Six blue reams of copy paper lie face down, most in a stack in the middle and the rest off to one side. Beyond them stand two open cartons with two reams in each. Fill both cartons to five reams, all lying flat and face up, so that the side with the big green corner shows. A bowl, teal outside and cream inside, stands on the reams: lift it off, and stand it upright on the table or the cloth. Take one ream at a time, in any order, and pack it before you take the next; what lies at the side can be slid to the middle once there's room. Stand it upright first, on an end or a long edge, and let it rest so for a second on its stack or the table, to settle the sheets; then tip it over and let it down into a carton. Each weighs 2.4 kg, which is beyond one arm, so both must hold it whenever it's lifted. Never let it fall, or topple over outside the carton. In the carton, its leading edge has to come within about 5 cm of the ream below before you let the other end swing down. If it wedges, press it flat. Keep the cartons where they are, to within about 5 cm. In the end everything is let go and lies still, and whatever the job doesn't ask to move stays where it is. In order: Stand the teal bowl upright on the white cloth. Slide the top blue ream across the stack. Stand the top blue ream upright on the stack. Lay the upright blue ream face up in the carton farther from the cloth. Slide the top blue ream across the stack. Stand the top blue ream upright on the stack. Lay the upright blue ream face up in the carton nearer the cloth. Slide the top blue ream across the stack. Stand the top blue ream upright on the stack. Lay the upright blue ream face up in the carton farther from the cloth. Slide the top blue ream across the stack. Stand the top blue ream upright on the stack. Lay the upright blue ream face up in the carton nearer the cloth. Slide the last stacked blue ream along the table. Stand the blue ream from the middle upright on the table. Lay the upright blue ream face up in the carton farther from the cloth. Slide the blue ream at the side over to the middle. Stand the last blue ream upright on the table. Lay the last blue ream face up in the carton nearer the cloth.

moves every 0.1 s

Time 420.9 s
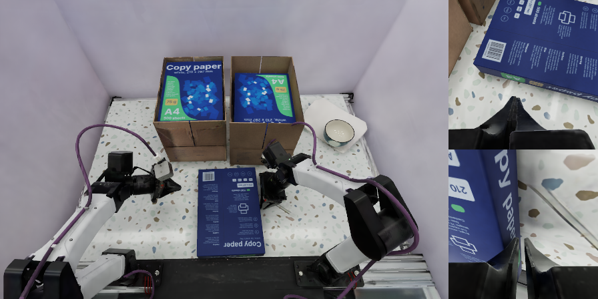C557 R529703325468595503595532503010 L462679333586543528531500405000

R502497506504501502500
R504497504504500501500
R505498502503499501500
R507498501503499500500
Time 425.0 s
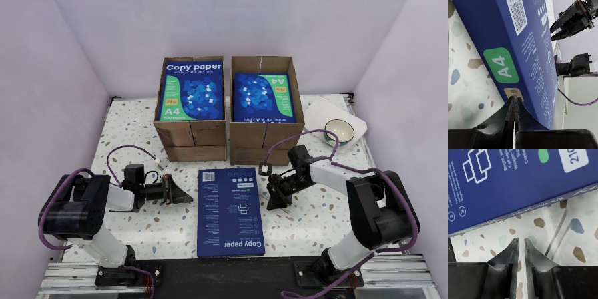C557 R533704324425565487521541589010 L469699331593527524532408477003

R488499508518484523500 L502507499477495489500
R487498508519485523496 L502507499477495490500
R488498509519486523500 L502507499477495490505
R489496505514490519500 L501502500485496492500
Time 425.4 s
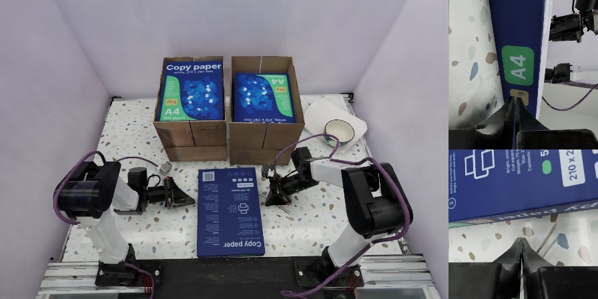C557 R532706327416553487503528596002 L471703331594524522524403502005

R490497505513491518500 L500498501492498494500
R491499505514492516500 L500494500498499496500
R492500505513493515500 L499496499
R493501506514494514496 L499498498
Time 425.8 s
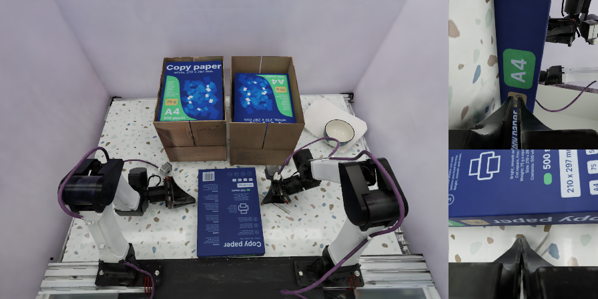C557 R530706329410542487493516598001 L471702332595522523521402506006

R494503507515494513500 L499499498
R494504506515495513500 L499500497
R496504504511496510500 L498501497
R497504502507497506500 L498500498
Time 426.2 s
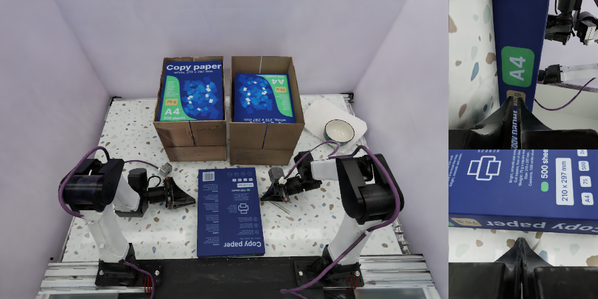C557 R529706331406533488488503599000 L471702331595521523520402506006

R498504500503498502500 L499500500
R499504499
R499504499
R499504499
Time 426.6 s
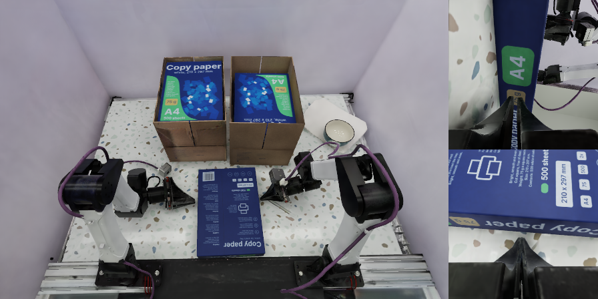C557 R529706331406532488487500599000 L471702331595521523520402506006

R499504499
R500504498
R501504498
R501504498
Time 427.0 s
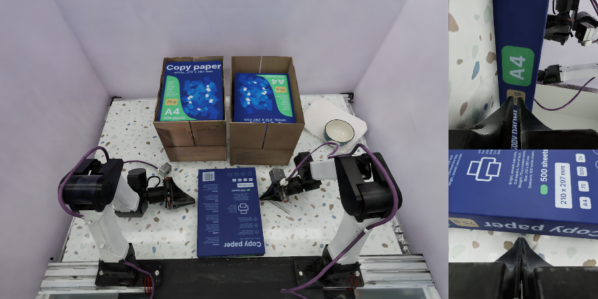C557 R528706332405530488487500599000 L471702331595521523520402506006

R501504498
R501504498
R502504499
R500503499 L502500500
R498503499 L504499500
R496502499499500499500 L506499500
R494502499 L508500500
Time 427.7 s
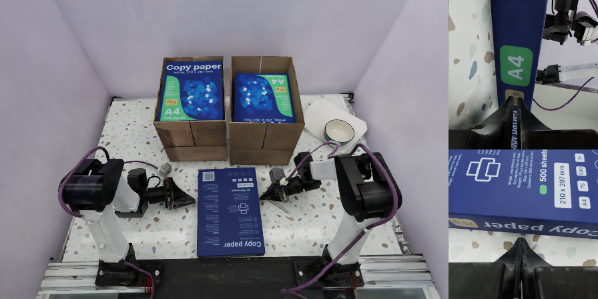C557 R528706332405530488488500599000 L471701331595520522519402507006

R490499497500498502500 L509499499501501500500
R487496495500497503500 L509500498501502500500
R480490490499494508500 L511498495501505500500
R474485486499492512500 L513496491501507499500
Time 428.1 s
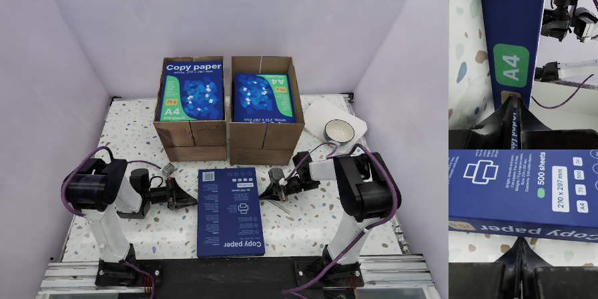C557 R527706332405529488487499599000 L473701330596519520518402506006

R466478482500489517500 L517493485502511497500
R458470477500486522500 L522489480502515496500
R457470477500486523500 L522484478504517494500
R457469477499486523500 L523478476505520492500
R457469477499486523500 L522474475506521491500
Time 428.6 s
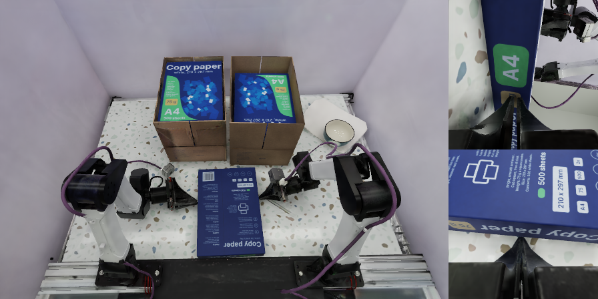C557 R527706332405529487486498599000 L473701330596519520518402506006

R457469477499487523500 L522471474508523489500
R458469477499487523500 L523468475507522490500
R458470477499488523500 L524466476507522491500
R459470477499488523500 L524463477507522492500
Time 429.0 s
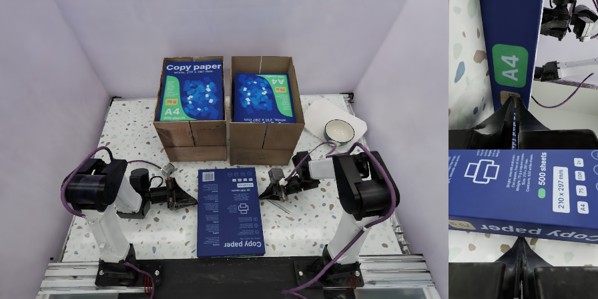C557 R527706332405529487486498599000 L473700330596519520518402506004

R459470477499488522500 L525461477506521493500
R459470478498488522500 L525463480506520494500
R460470478498488522500 L525467484506518494500
R461471478498489522500 L524472488506516496510
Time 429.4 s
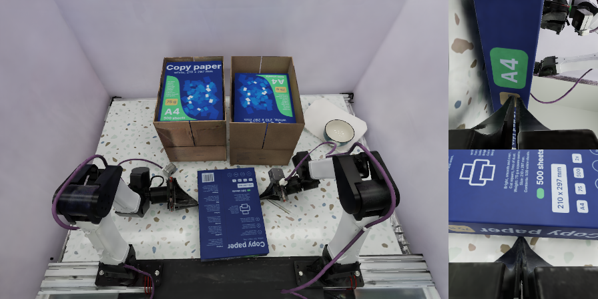C557 R527706332405529487486498599000 L474697327597520516519402508005

R461471478498489522500 L523476493507514497510
R461471479498489521500 L522478498508512499521
R462472479498489521500 L521479504510510500516
R500500500500500500500 L500500500500500500512
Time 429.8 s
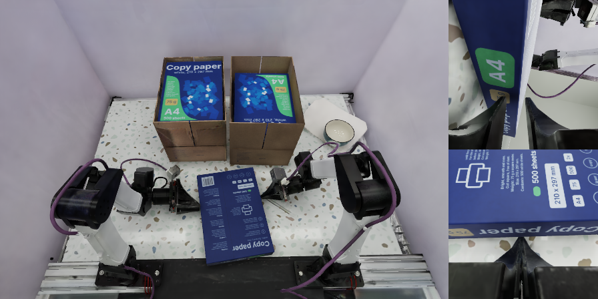C557 R528706333405528488487497599000 L476697324597522510521403510026

R500500500500500500500 L500500500500500500500
R494497497 L501496497
R495496497 L501496497
R496497497 L501496497
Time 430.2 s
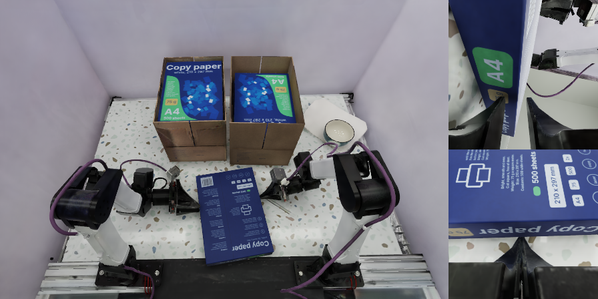C557 R528706333404527488487498599000 L476697323597522510521403511027

R497494497 L499496500501499500500
R498491496501500499500 L498497500
R498488496 L496498500500498501500
R498485496502500499500 L495497501500497501500
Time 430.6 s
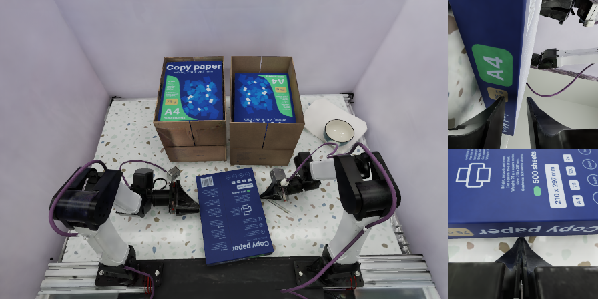C557 R528706333405529489487496599000 L476697322597522510521403511027

R499482498502500500500 L494497501500497500500
R498480497 L494498501500496500500
R497480497500501503500 L495498501
R496481496499501504500 L497498501
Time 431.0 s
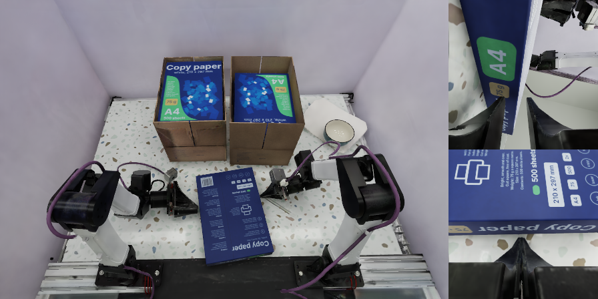C557 R529705333406532490487494599000 L474697322597522512520403514027

R496482496499501505500 L499497503
R496483496499500505500 L499496504
R496484497499500505500 L499496504
R496483497499500505500 L499497503
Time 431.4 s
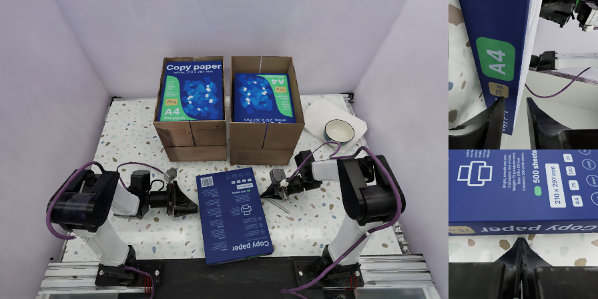C557 R529705333406532490487494599000 L474696322597522513520403513027

R496484498499500505500 L499498503
R496486498499500505500
R496490498498500504500
R497494499498500503500
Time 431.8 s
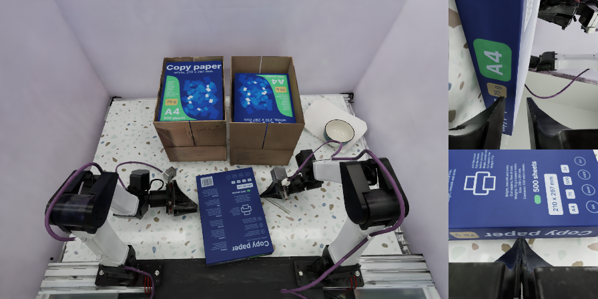C557 R528701332405530490487494599000 L474696323597522513520403512027

R498497500
R498498501
R499499502
hold
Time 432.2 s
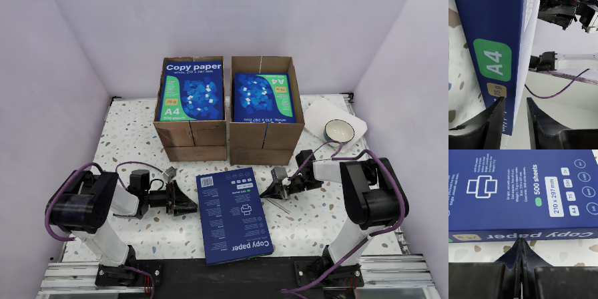C557 R528701332405528489487495599000 L474696323597522513520403512027

R499500502
hold
hold
hold
hold
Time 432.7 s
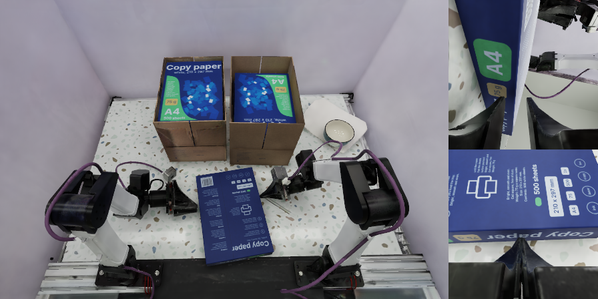C557 R528701332405528489488496599000 L474696323597522513520403512027

hold
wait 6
R505491501502501500500 L498507502503500501488
R511482503503502501500 L496513505506500501488
R510491502502501500500 L495516505507500501484
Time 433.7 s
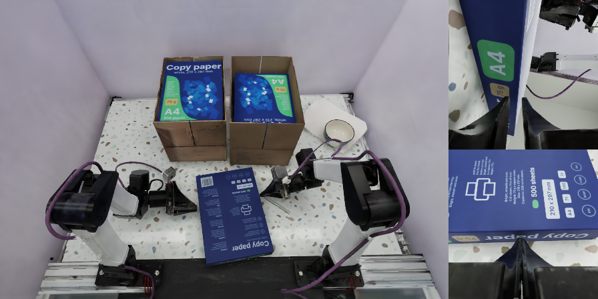C557 R528699333405528490487493599000 L473698323597522514520403511015

R509503500499499500500 L496516505507500501492
R508516496495499500500 L497510506508501500494
R507522495493499499500 L499507506509501500500
R507519493493500499500 L499505506507501500500
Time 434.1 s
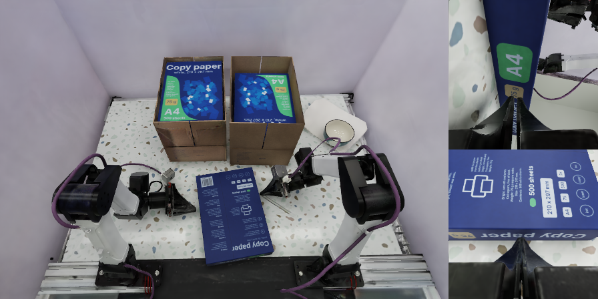C557 R528701334405528487485494599000 L472701323596523515521403508005

R507514495495500499500 L500503504506501500500
R506513496496500499500 L500501504505501499500
R506514497495500499500 L500501504504501499500
R506516495495500499500 L500501503503501499500
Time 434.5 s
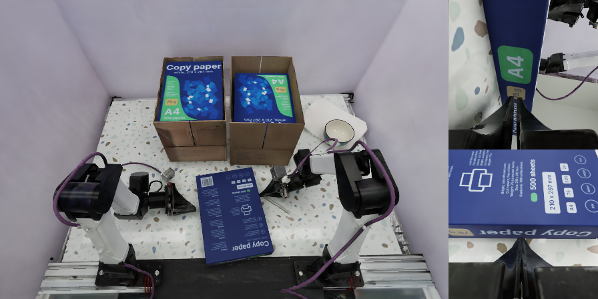C557 R528703334405527485483496599000 L472702324596522516522403506005

R506516495495500499500 L500501502
R506513495495500499500
R506510495496500499500
R507507495496501499500
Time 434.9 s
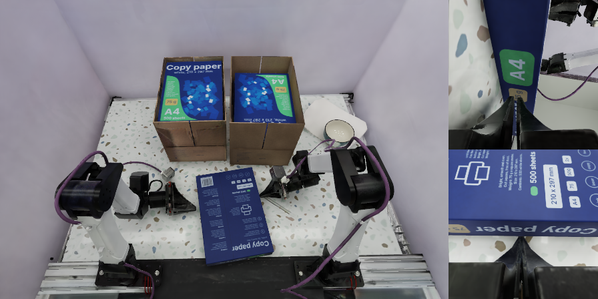C557 R528706334405527484482497598000 L472702325596522516522402504005

R507505494496501499500 L500498499
R507505494496501499500 L500498499
R506506493496501499500 L501498498
R506505494496501499500 L501499498
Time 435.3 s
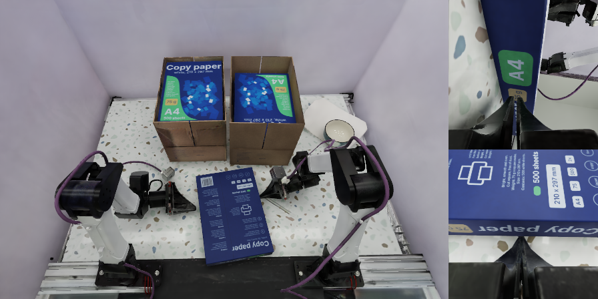C557 R528706333405527483482498598000 L472702325596522516521402503005

R505505496497501499500
R505505497
R503504497
R502504497
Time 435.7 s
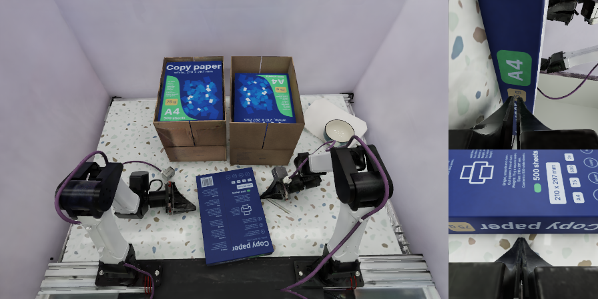C557 R529706333405525484483499599000 L472702325596521516521402502005

R502504498
R502504498
R502504498
R502504498
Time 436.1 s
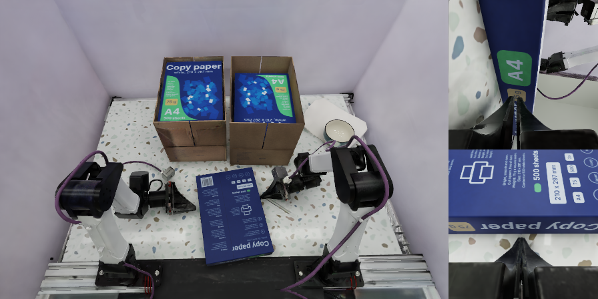C557 R529706333405525484483499599000 L472702325596521516521402503005

R502504498
R501504498
R501504498
R501503498
R501503499
R501503499
R501503499
R501503499
R501503499
R501503499
R501503499
R501503499
R501503499
R501503499
R500503498 L502500501
R499503497 L504499501
R497503496 L507499501
R495502496 L508499501
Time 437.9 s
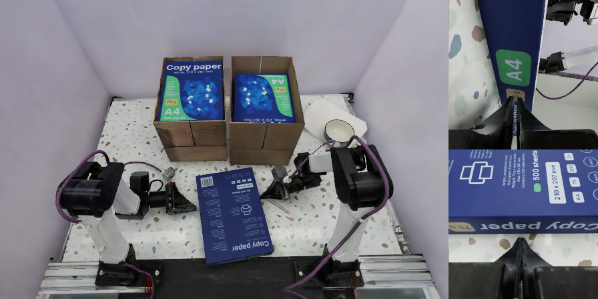C557 R529706333404525484484500599000 L473701324597520515520402504005

R491500494499499501500 L509499503502500501500
R487497491499498504500 L508499506504500502500
R478492485497496509500 L510498509506500502500
R470486479496494513500 L512497510508501502500
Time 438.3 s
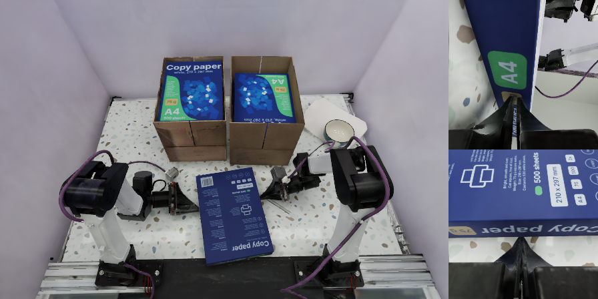C557 R528706332404525484484501599000 L475701324597520513520402503005

R464479474494493517500 L514493512510502501500
R457474468492491520500 L519490514513503500500
R457474468493490520500 L519485512514505498500
R456473467493490519500 L520480510515507496500
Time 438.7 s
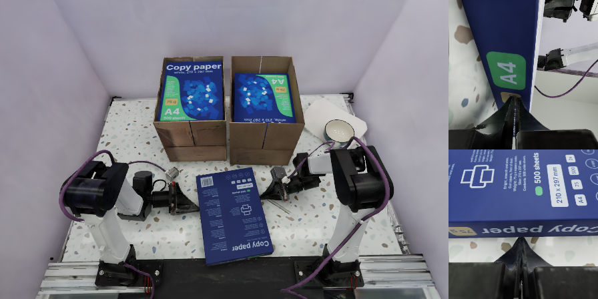C557 R528706332404525484484501599000 L475701324597519513519402503004

R457473467493490519500 L520476509516509495500
R457473467493490519500 L520473507517510494500
R457473468493490519500 L521470508517510495500
R458474468493490520500 L521467508516509495500
